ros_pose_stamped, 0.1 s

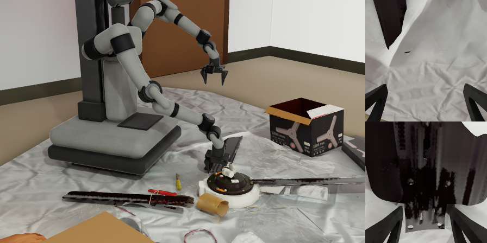R 456 -19 15, -11 2 -99, 99 9 -10, 55. L 305 424 308, 0 0 -100, -100 -2 0, 89. Camera 951 -1698 896, -34 88 -34, 93 36 0
right_pose: {position: {x: 0.4556, y: -0.0186, z: 0.0149}, orientation: {x: -0.672, y: -0.738, z: 0.028, w: 0.047}}
right_gripper: {position: 0.0547}
left_pose: {position: {x: 0.3052, y: 0.4245, z: 0.3084}, orientation: {x: -0.713, y: 0.701, z: -0.002, w: 0.001}}
left_gripper: {position: 0.0891}

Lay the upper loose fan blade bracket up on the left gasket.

right_pose: {position: {x: 0.4546, y: -0.0173, z: 0.0129}, orientation: {x: -0.675, y: -0.736, z: 0.027, w: 0.047}}
right_gripper: {position: 0.0121}
left_pose: {position: {x: 0.3054, y: 0.4245, z: 0.3085}, orientation: {x: -0.713, y: 0.701, z: -0.002, w: 0.001}}
